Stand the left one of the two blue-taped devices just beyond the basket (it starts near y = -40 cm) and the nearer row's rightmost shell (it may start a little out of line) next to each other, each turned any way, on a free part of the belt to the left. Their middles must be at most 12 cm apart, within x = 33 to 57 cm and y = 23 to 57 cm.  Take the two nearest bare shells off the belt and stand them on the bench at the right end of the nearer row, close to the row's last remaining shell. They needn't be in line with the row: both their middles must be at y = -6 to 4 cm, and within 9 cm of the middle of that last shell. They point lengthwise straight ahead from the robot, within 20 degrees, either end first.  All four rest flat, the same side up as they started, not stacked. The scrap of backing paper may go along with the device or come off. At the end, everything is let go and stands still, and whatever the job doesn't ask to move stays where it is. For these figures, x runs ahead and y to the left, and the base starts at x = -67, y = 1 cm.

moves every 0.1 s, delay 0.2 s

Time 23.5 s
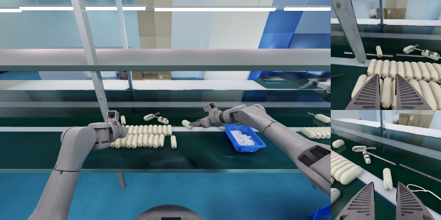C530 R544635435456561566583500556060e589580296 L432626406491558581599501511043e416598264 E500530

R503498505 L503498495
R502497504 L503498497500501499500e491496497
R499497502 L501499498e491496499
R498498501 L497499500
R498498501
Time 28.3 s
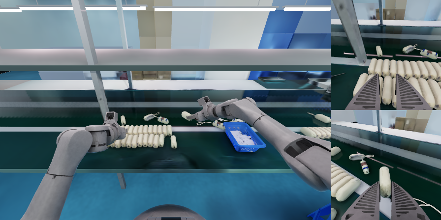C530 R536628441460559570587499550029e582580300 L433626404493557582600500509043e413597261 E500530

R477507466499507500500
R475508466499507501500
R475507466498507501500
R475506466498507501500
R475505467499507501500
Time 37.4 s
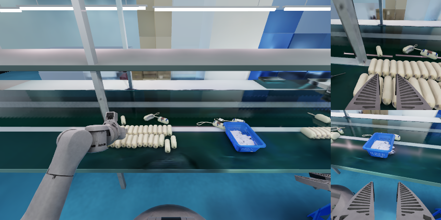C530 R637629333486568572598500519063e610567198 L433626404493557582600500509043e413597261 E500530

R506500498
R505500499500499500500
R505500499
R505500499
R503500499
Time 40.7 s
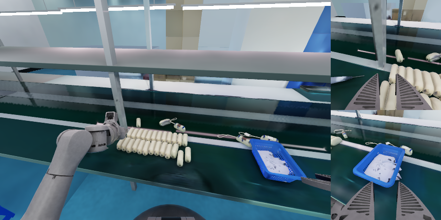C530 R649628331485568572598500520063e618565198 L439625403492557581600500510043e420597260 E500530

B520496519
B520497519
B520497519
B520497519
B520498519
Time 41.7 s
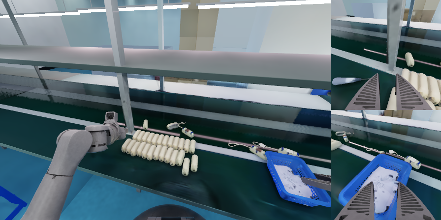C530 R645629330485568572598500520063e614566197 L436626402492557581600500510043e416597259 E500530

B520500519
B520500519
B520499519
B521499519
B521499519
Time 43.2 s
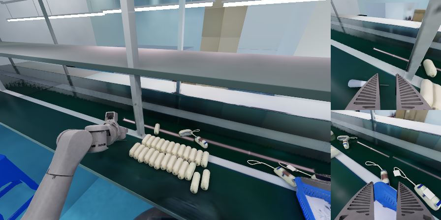C530 R640631331486568572598500519063e608568198 L432629405493557582600500509043e411600262 E500530

B521499519
B516499513
B511500508
B507501503
hold
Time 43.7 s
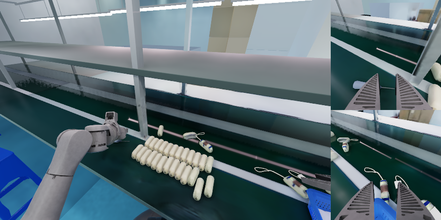C530 R643627332486568572598500519063e611564199 L434624405493557582600500509043e413595263 E500530

hold
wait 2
R499508505497500500500
R497517509494500499500
R494524512493500499495
R493525514493500499495
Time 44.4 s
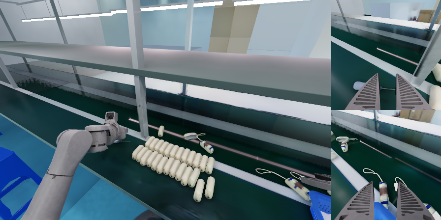C530 R643630333487571569598500519063e613564202 L434624405493557582600500509043e413595263 E500530

R495525512492500499494
R495524509492500499500
R496521506493500499500
R497518504494500500500
R498512503496501500500
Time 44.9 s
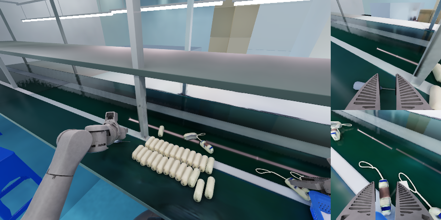C530 R641641337489579561598499519055e617564210 L434624405493557582600500509043e413595263 E500530

R499507502497501500500
R498505500498500501495
R498503500499500501495
R497502500500500501492
R497502500500500501492
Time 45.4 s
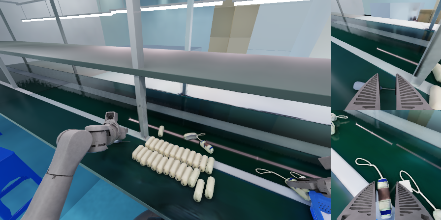C530 R641645338489582556598500519050e619564215 L434624405493557582600500509043e413595263 E500530

R497502500500500500492
R497501500500500500492
R498501500500500501492
R499501499500500501492
R499500500500500500492
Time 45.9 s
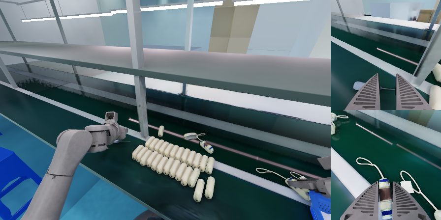C530 R641646338489582556598500519032e619564215 L434624405493557582600500509043e413595263 E500530

R499500500500500500492
R500501499499500500495
R500501499499500500495
R499493502502500501506
R499485505505500501500
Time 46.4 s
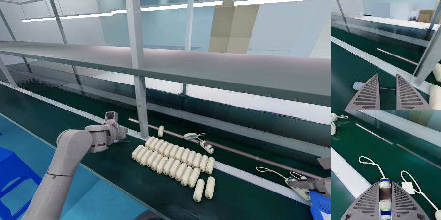C530 R640646338489582556598500519030e619564214 L434624405493557582600500509043e413595263 E500530

R499474510508500501500
R498469511510500502500
R498468512511500502500e490509490
R498468511510500502500e490510492
R502478509506500500500
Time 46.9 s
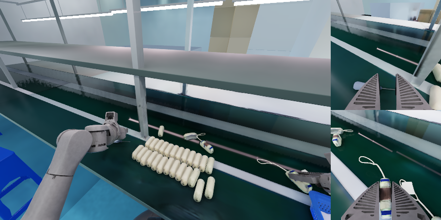C530 R639634342486574566598501519030e617565211 L434624405493557582600500509043e413595263 E500530

R503491505
R503496502
R503497502
R504497502
R504497502
R503497502
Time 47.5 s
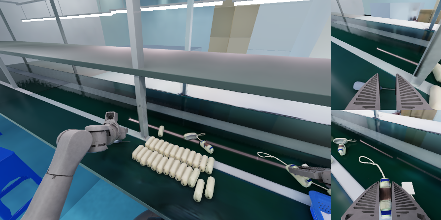C530 R638630344485570570598501519030e615567210 L434624405493557582600500509043e413595263 E500530

R501498501
hold
hold
hold
hold
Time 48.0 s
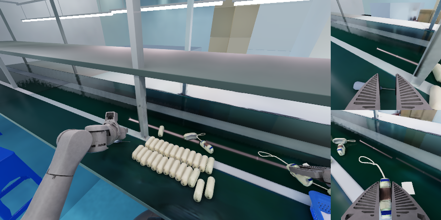C530 R639629344486570570598500519030e615568211 L434624405493557582600500509043e413595263 E500530

R491500508
R482500517501501500500
R473503521
R471502523
R470501524
R471500524
R471500524
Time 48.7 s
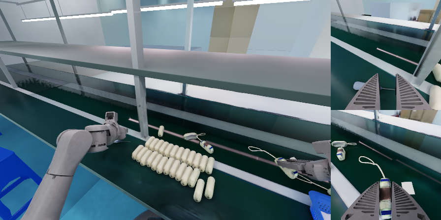C530 R630629353488569571598499518030e615571215 L434624405493557582600500509043e413595263 E500530

R471500524501500501500
R471500524e495515522
R470500524
R471498524
R471498524500501501500
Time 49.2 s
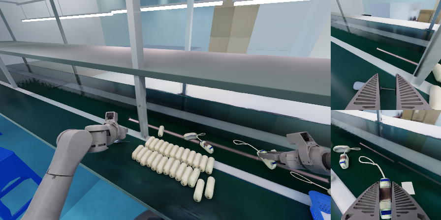C530 R615630367488569572598499518030e614577227 L434624405493557582600500509043e413595263 E500530

R470499523
R470498523
R470498523501501501500
R470498522
R467498521
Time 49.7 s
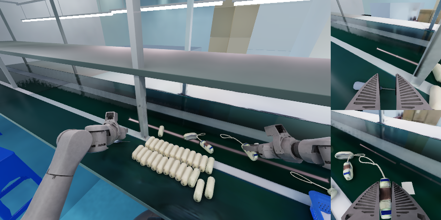C530 R603630378489568572599499516030e612582238 L434624405493557582600500509043e413595263 E500530

R468498522500501501500
R468498521e491506527
R467498521500501501500e492504526
R471497521
R468496521501502501500
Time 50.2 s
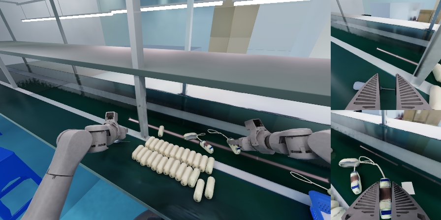C530 R586630389490568573599499514030e605589253 L434624405493557582600500509043e413595263 E500530

R466499519
R464500518499501502500e485504526
R465500517499502501500e487501526
R469496519
R466496518500502501500
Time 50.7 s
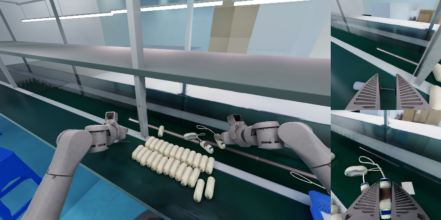C530 R572630398493568573599500510030e597592264 L434624405493557582600500509043e413595263 E500530

R464498517500503501500
R461500515499502501500
R462500515499502501500e475501521
R463499514499502501500e475500520
R464497515500503501500
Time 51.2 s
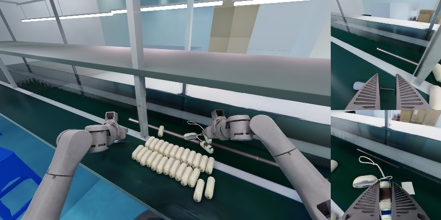C530 R557629407497568573600499505030e584594275 L434624405493557582600500509043e413595263 E500530

R462498514500503501500
R462499514500503501500
R463499514500503501500
R463499514499503501500
R463498514499503501500e455494513
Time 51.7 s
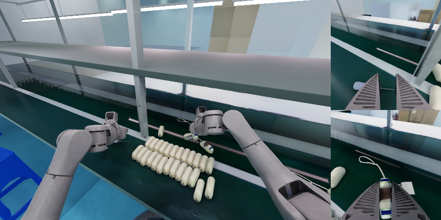C530 R540629414501568573600500499030e569594284 L434624405493557582600500509043e413595263 E500530

R461498513500502501500e453492510
R458500511499502501500
R460501511498502501500
R460499512499502501500
R461498512500503500500e459481507
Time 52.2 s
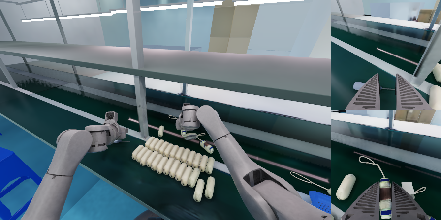C530 R524629421506569572600500492030e549590290 L434624405493557582600500509043e413595263 E500530

R464505512497503500500e459475510
R462513510493501502500
R478507507496500502500
R491509504495500501500
R498519502492501501500e489478514
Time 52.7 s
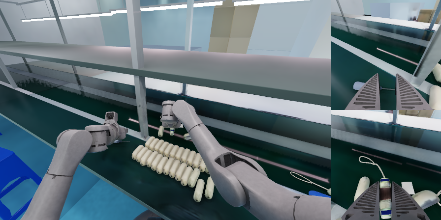C530 R508632427509573568599500488030e533579296 L434624405493557582600500509043e413595263 E500530

R496518502492500501500e489476515
R493513500494499501500
R496510500496499500500
R499509501
R499507501498500500500
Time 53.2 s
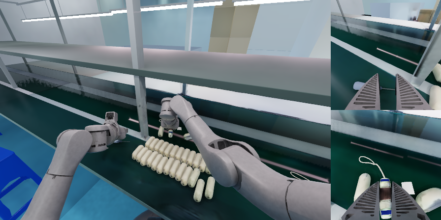C530 R507640428508580560599500487030e529570302 L434624405493557582600500509043e413595263 E500530

R499507500
R499505501
R500505500499500500500
R500505500
R499505501
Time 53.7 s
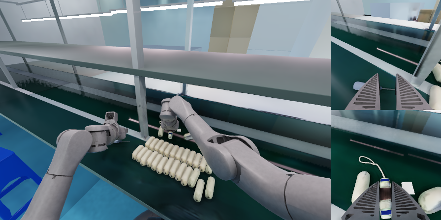C530 R507644429508582557599500487030e529567304 L434624405493557582600500509043e413595263 E500530

R499505500
R499502500500499500517
R499501499500499500517
R499502498499499499510
R498504497
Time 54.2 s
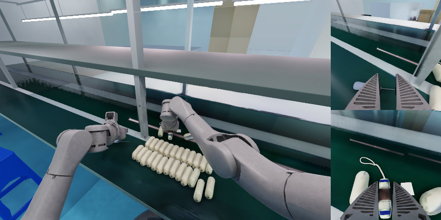C530 R507645429507582557599501487040e529567305 L434624405493557582600500509043e413595263 E500530

R498502498
hold
hold
R499502498
R500501499
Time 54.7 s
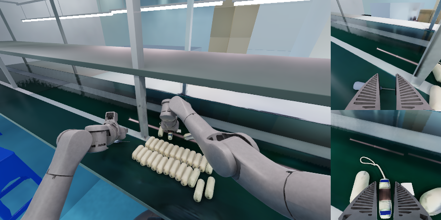C530 R507645429507582557599500487045e529566305 L434624405493557582600500509043e413595263 E500530

hold
hold
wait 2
R499488497504500500500
R499476495507500500500
R498475487508500500500
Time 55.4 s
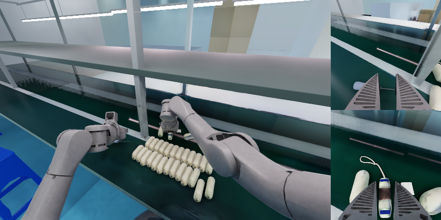C530 R507642429508580559599500487045e529569303 L434624405493557582600500509043e413595263 E500530

R498474483508500499500
R497475479508500500500
R497477477508500500500
R498490484504500500500e492513477
R499501492
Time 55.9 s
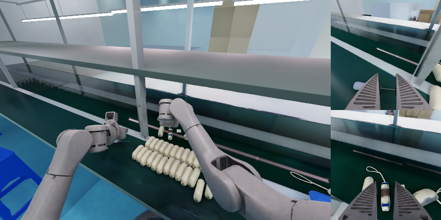C530 R506626423509570571599500487045e529580292 L434624405493557582600500509043e413595263 E500530

R501503497
R502502499
R503502500
R503502500
R502502500
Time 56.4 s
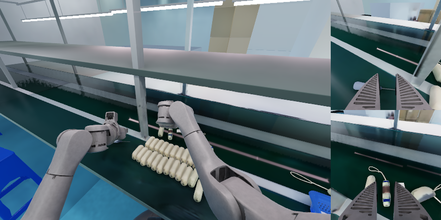C530 R505626421508569572599501488045e527583288 L434624405493557582600500509043e413595263 E500530

R501502500
hold
hold
hold
hold
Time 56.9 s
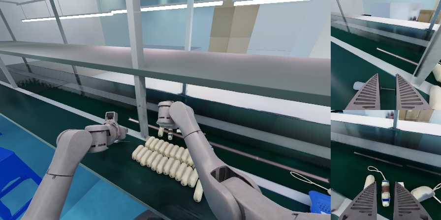C530 R506626420509570571599500488045e527583288 L434624405493557582600500509043e413595263 E500530

hold
hold
hold
hold
hold
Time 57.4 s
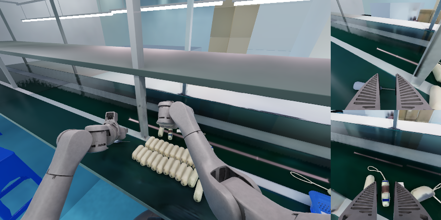C530 R506626421509569571599500488045e527583288 L434624405493557582600500509043e413595263 E500530

hold
hold
hold
hold
hold
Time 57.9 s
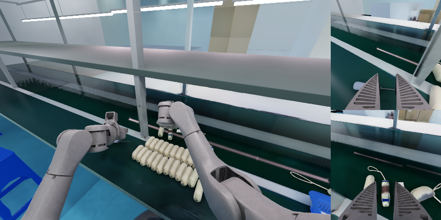C530 R506626421509569571599500487045e527583288 L434624405493557582600500509043e413595263 E500530

done
